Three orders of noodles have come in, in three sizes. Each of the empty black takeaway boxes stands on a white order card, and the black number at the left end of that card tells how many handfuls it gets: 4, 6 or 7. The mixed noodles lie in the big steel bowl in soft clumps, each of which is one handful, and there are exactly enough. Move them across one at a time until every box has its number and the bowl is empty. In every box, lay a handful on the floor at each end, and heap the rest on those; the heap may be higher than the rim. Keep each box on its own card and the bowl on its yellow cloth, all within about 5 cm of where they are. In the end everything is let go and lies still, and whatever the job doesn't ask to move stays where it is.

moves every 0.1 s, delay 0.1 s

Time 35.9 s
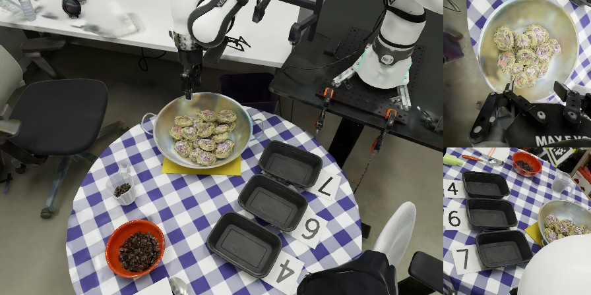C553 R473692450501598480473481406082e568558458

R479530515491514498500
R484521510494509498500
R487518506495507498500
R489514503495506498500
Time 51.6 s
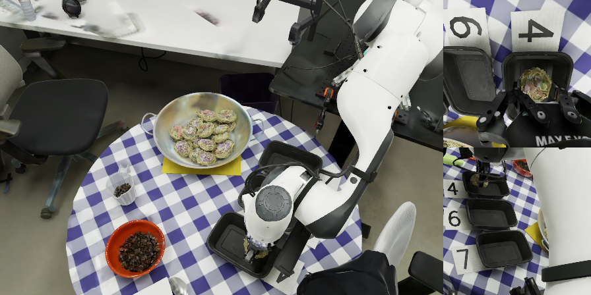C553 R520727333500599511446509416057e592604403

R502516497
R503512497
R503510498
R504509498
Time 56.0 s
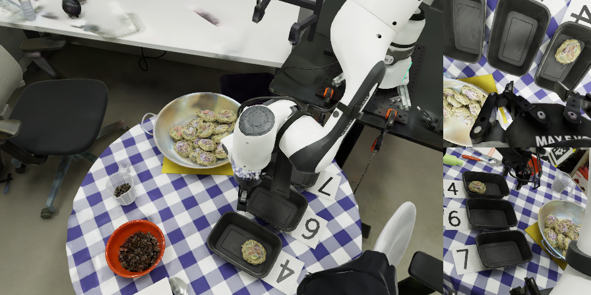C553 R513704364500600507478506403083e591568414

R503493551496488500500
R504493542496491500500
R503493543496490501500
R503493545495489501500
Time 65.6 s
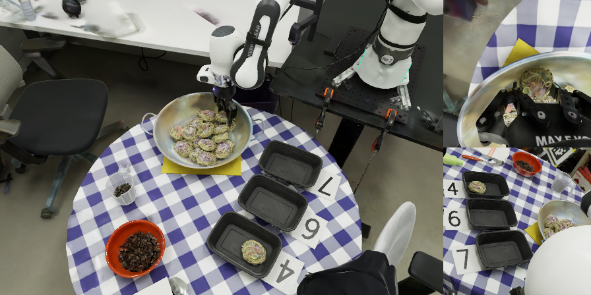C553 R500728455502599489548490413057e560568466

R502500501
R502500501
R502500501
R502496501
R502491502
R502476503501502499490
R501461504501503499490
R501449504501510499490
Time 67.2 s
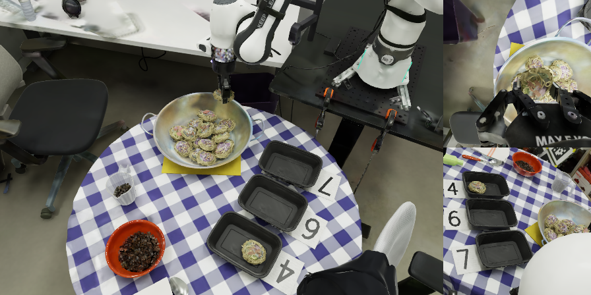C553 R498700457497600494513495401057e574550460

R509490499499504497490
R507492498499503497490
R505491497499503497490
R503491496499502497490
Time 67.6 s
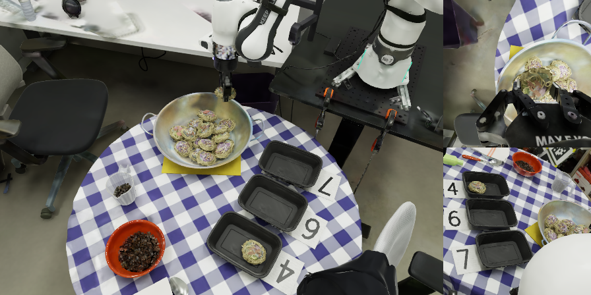C553 R499700458499600494510494401057e576548460

R502492497
R500495498
hold
hold
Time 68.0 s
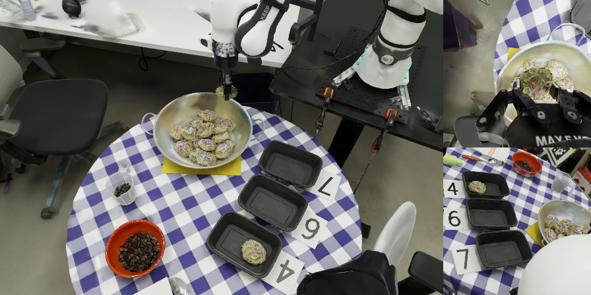C553 R500697456500600493508493401057e578547460

R500503501
R499503501
R499503501
R499503501
R499503501
R499503501
R499503501
R499502501
R498501500
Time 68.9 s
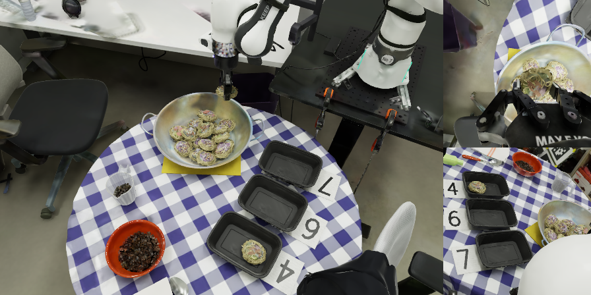C553 R500698457501600493508493401057e577547460

R498500500
R497500500
R497500500
R498500500
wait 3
R500501485501502501490
R500501470501504500490
R500501467501504500490
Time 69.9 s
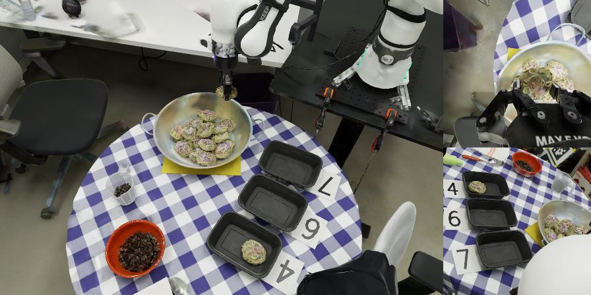C553 R500698454501600493507493400057e577547459

R501502460501505500490
R501503458501507500490
R501503456501508500490
R500502468501506500490
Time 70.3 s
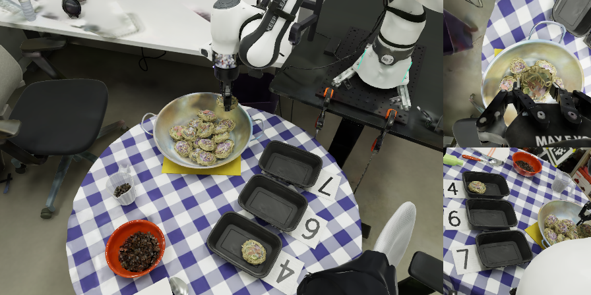C553 R501698441501600493502493400057e578548454

R500502467501506500490
R499502466502507499490
R500502460502508499490
R501502468502506499490
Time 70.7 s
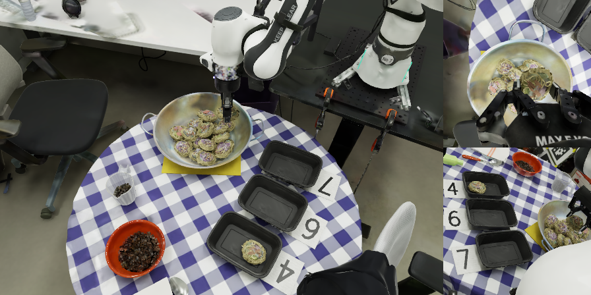C553 R501699431500600494497494400057e579549449

R502502465501506498490
R502502464501507498490
R502502460501508498490
R502501469501506498490
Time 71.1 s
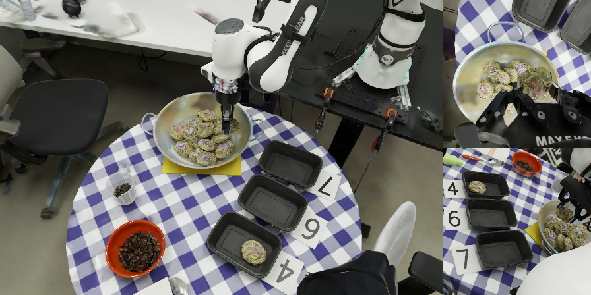C553 R501699418500600494490494401057e580552443

R502502466502506498490
R502502464502507497490
R502502459502508497490
R501502468501506498490
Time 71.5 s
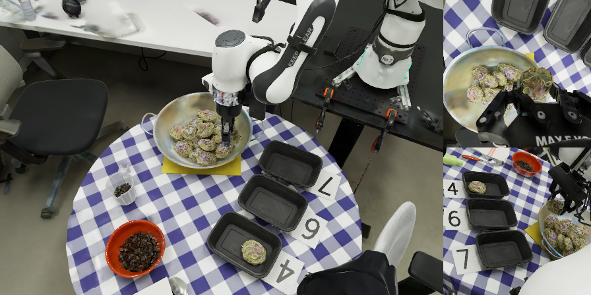C553 R502699407500600494484495401057e581554438

R501503466502506498490
R501503465502507498490
R501503459502508498490
R501502468502506498490
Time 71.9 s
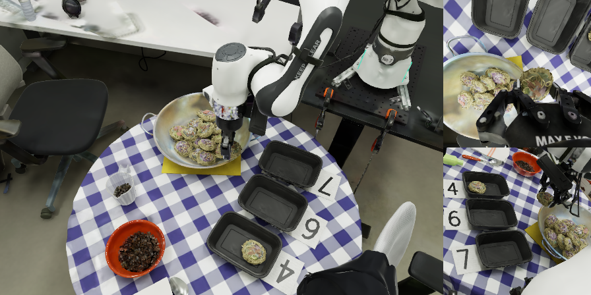C553 R502700397500600495479495402057e582556433

R501502466502506498490
R501503464502507498490
R500502459502507498490
R500502467502506498490
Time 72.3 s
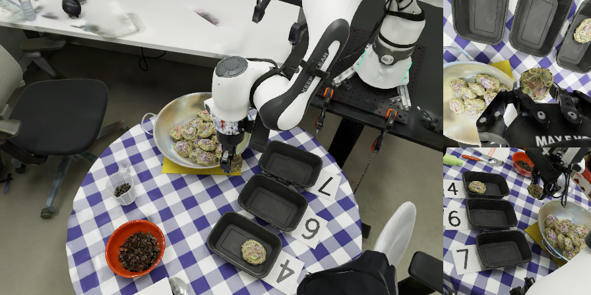C553 R502700385501600495474495404057e583560428

R501503465502506498490
R500503463502507498490
R500503458502507498490
R500502467502506498490
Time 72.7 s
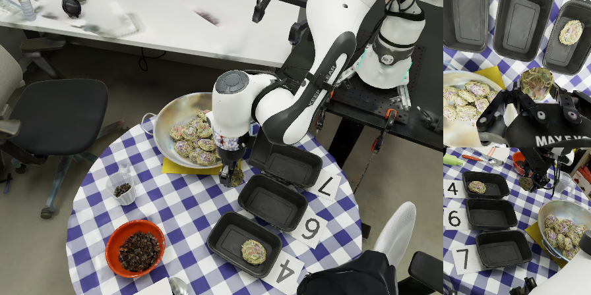C553 R503701374501600495468496405057e583564423

R500504465502506498490
R500505463502507498490
R499505457502508498490
R499504466502506498490
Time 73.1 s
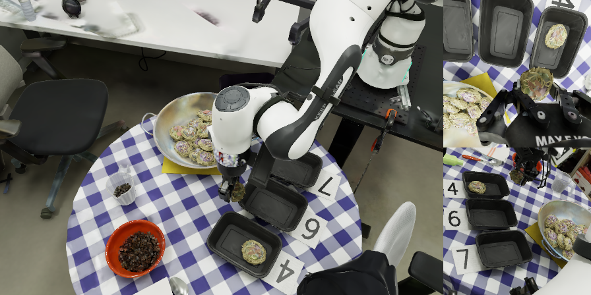C553 R504701362502600495462496407057e584569419

R499512466503506499490
R499519467503506499490
R499525463503507499490
R498521472502506499490
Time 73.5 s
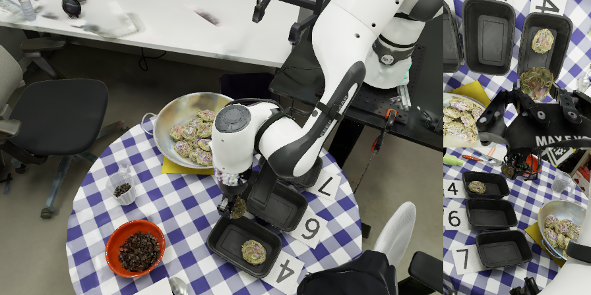C553 R504705351503600496456497410057e584578414

R498529477502506499490
R497535482502507498490
R497542482502508498490
R497533485501506498490
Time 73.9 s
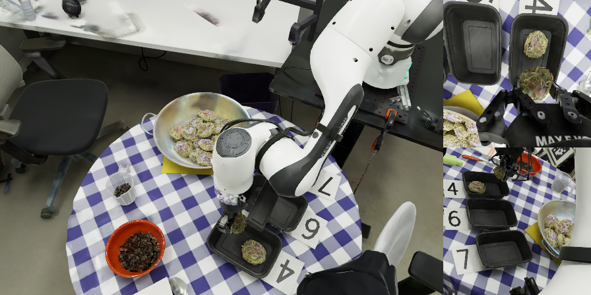C553 R504714345503600497451499413057e583588411

R497535488500505498490
R497533492500504498490
R497531494500504498490
R498527495499504498490
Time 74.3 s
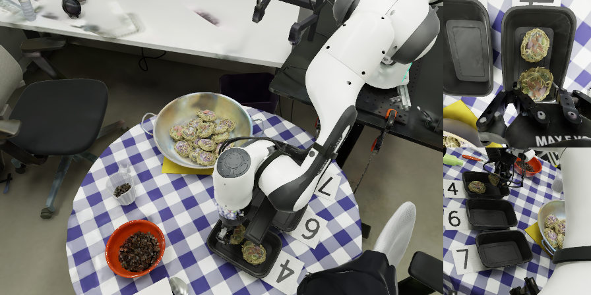C553 R504725343502600499449500414057e582599410

R498523495499503498490
R498518496499503498490
R498515495498502498490
R499512496498502497490
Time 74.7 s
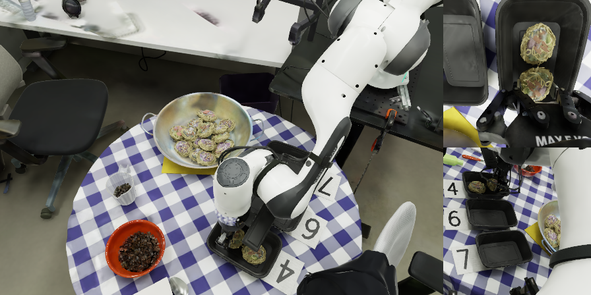C553 R504731343502600499448500415057e581605410

R499510496498502497490
R500509496498502497490
R501508496498502497490
R502509496498502497490
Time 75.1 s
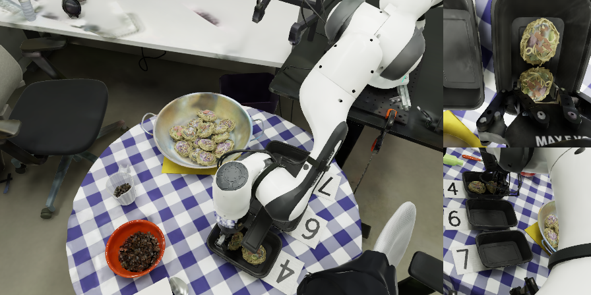C553 R503734343502600499448500414057e581609411

R502507496498502497490
R503506496498503497490
R503505497499503497490
R504504497499502497514
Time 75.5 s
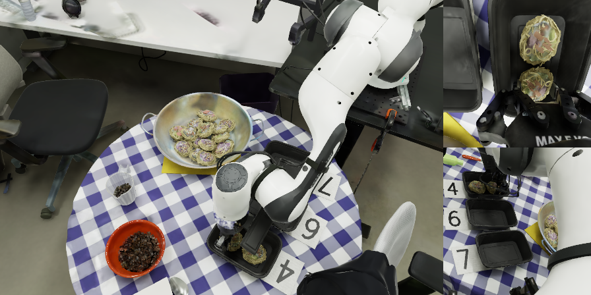C553 R503735343501600499448500415057e580611411

R504504498499502497513
R503503498499502497513
R503503498498502497508
R502501498498502498500
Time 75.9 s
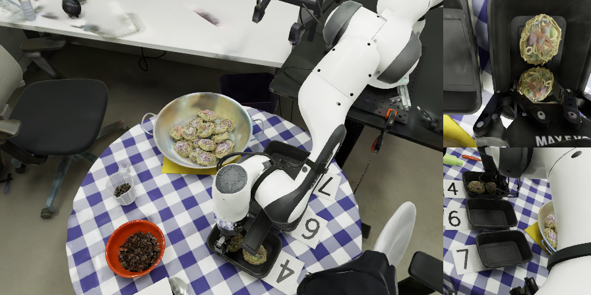C553 R503736343502600499447501415070e580612411

R501499498
R501499499
R501499499
hold
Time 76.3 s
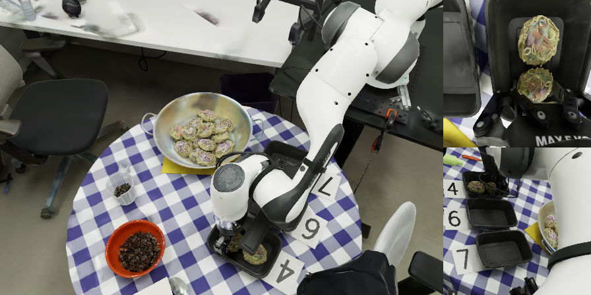C553 R504736342504600497446500416070e580612411

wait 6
R501495502
R502491503
R502484504
R503478505
R503464506501498500500
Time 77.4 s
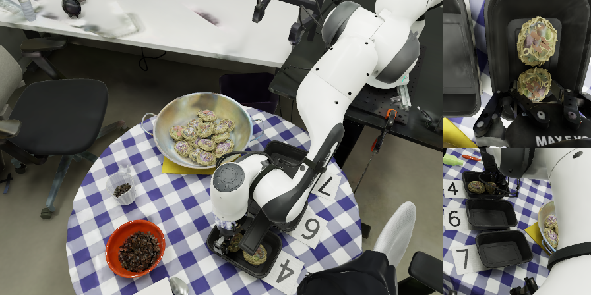C553 R503735342504600497446500416070e580611411

R504452507
R503438513501492501518
R502428522502488502518
R498429540503484503516
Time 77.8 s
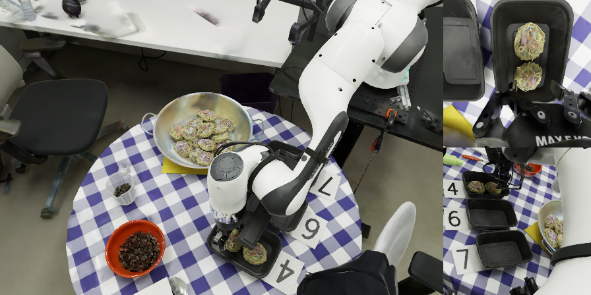C553 R501724341503600495448498414076e580601411

R495434555504483504506
R495453564504484504500
R495470565503485504500
R495482563502486504500
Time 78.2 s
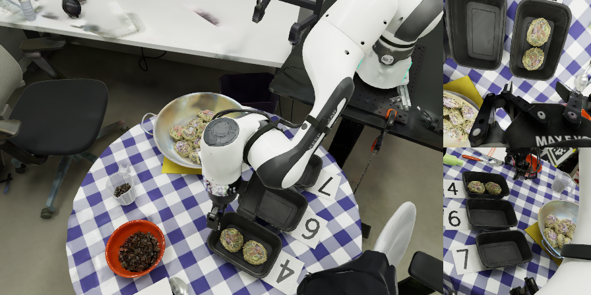C553 R497706352501600497462498408088e581584414

R499491547502490504500
R497495544502490504500
R496496543501489505500
R492497548501487505500
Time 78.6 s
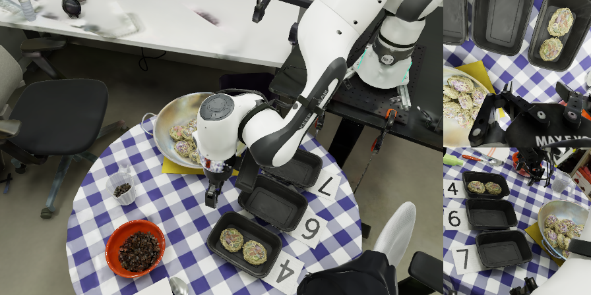C553 R494705365500600498471498404088e580576419

R494496539501490504500
R493495541501490504500
R493494541500489504500
R492495545500487505500
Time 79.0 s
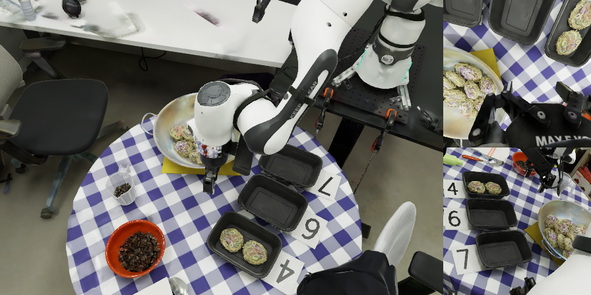C553 R490706377498600499479499402088e578573422

R495495536500490504500
R495495537500490504500
R494495539500489504500
R492495544500487505500
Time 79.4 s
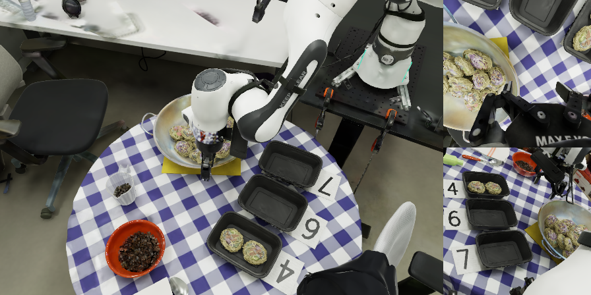C553 R487706388496600499488498401088e576571426

R495495535500490504500
R494495537500490504500
R494495538500489504500
R492495543500487505500
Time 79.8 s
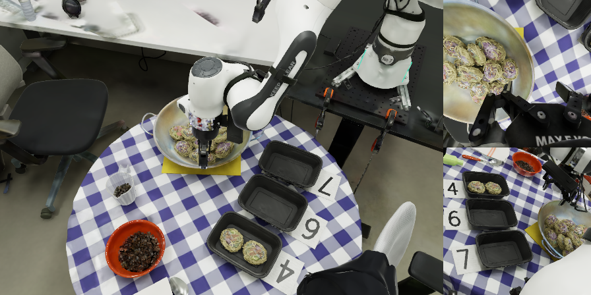C553 R482707400494600498498498400088e573569432

R495495534500490504500
R495495536500489504500
R494495537500488505500
R492495541500487505500
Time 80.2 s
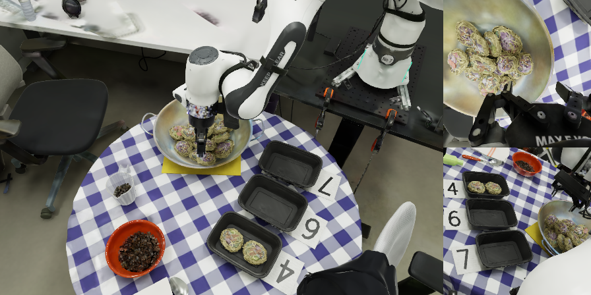C553 R479708411492600498507498400088e570568437

R495495533501490504500
R494495535501490504500
R493495536500488505500
R492495538500487505500
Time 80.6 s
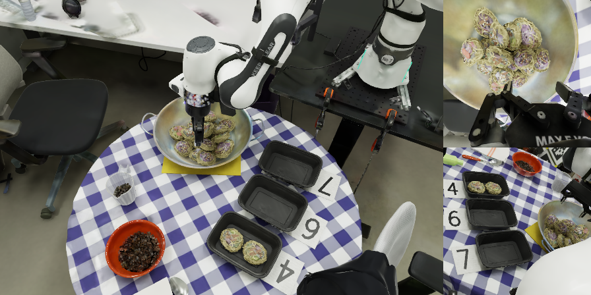C553 R475708421490599497515499401088e567568443

R495495532500490505500
R496494530501491504500
R498494524501491504500
R499494520501491504500
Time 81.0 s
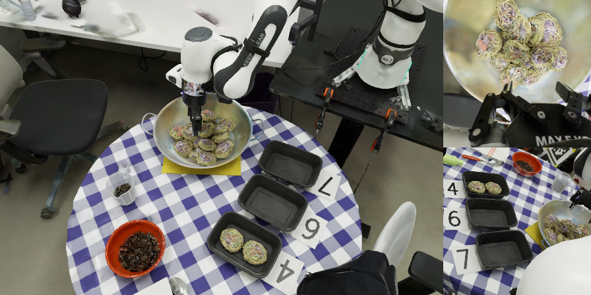C553 R472709431489599496523499403088e565568448

R499494518500492504500
R500494516500493504500
R500494514501494504500
R501494512501495503500
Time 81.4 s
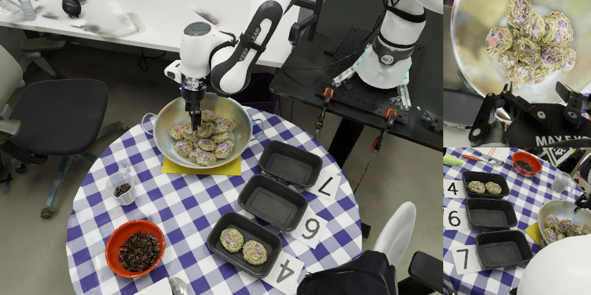C553 R470709436488599495527499404088e564568452

R502494510501495503500
R502494510501495503500
R501494511501495503500
R501494509501495503500
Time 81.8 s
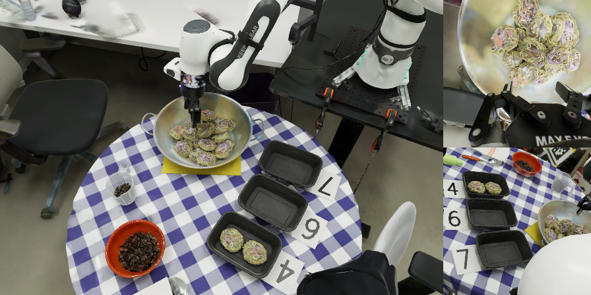C553 R470709439488599495529499404088e563568453

R502494506501496503500
R502494503501497503500
R503494501501497503500
R503494501501497503500
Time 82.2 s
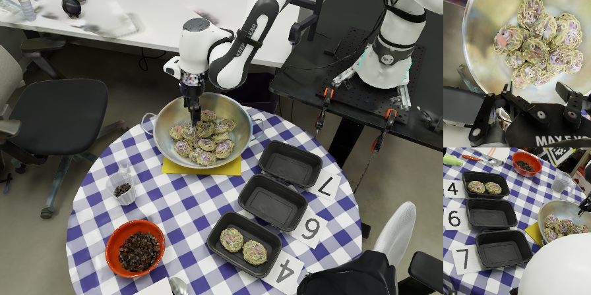C553 R469709440488599495530499405088e563568454

R503494502501497503500
R504494502501498503500
R504495502
R503497502
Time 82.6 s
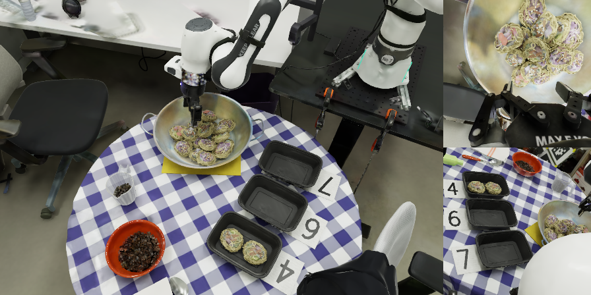C553 R469708440485599495532500405088e563567454

R502499501
hold
hold
hold
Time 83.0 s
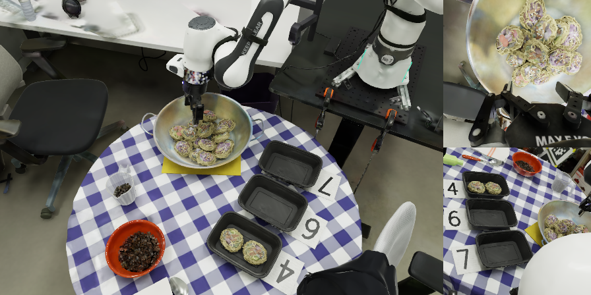C553 R471707440485599496533501406088e564566455

R498501500
R498501500
R498501500
R498501500
R498501499
R498501499
R498501499
R498501499
R498501499
R498501499
R499501499
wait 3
R498514496502500498493
R497526491505501496493
R496535490506501495495
R496539492507501495500
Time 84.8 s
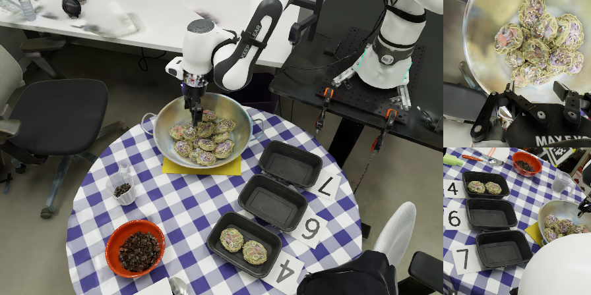C553 R470712438486599497532502405081e562569453

R495537497506500496500
R494534502505500497500
R494529504503500498500
R494524505503501498500
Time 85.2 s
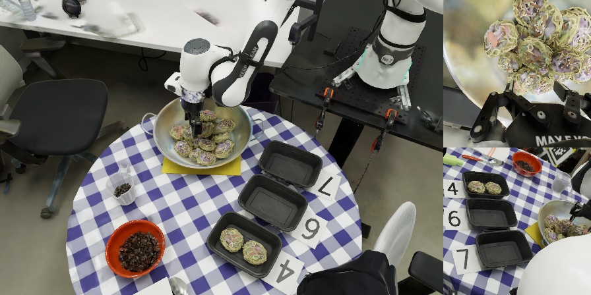C553 R470721436488599500533504406081e560577450

R494520504
R495517504
R496515504
R497513504
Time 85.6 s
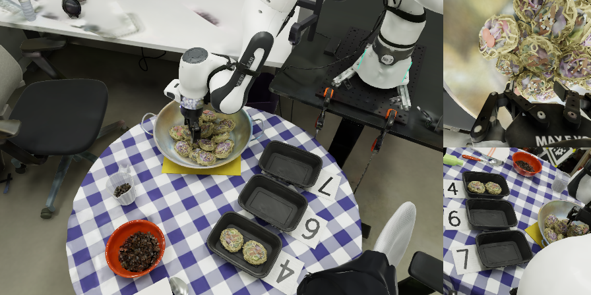C553 R468728437489599501533505406081e558584449

R497509504
R497506504
R497502504
R498500504
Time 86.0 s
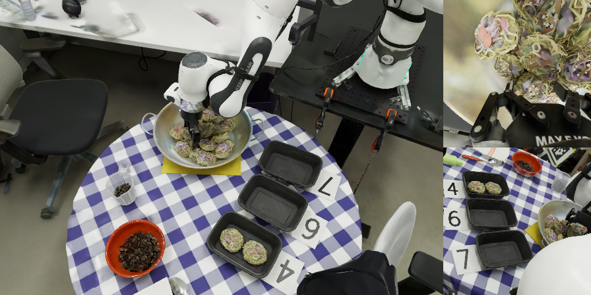C553 R468731437489599501533505406081e557586449

R499499504
R500499504
R500500503
R501500502
